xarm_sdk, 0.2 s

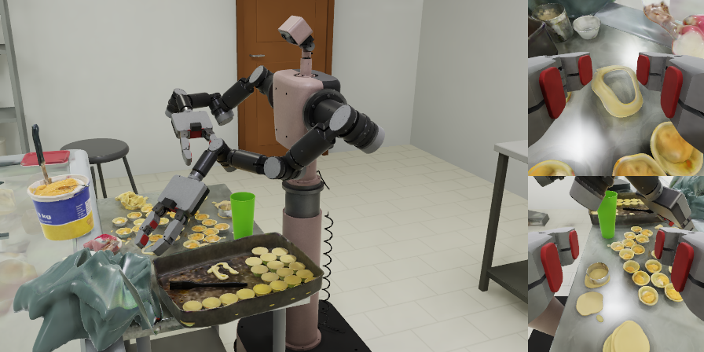R 370 -61 202, -2 91 -41, 100 1 -3, 105. L 642 267 40, 67 43 -61, 51 -86 -4, 58. Base. Camera 818 1848 845, -31 -89 -34, -94 34 0
right.set_servo_cartesian([370.1, -61.2, 201.5, -176.3, -65.8, 87.3])
right.set_gripper_position(845)
left.set_servo_cartesian([641.6, 266.6, 39.6, -176.2, -52.3, 27.9])
left.set_gripper_position(465)
base.move(0.0, 0.0, 0.0)

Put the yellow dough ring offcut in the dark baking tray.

right.set_servo_cartesian([370.3, -61.4, 201.5, -176.4, -65.8, 87.3])
right.set_gripper_position(846)
left.set_servo_cartesian([643.1, 267.7, 80.0, -176.3, -52.6, 27.9])
left.set_gripper_position(461)
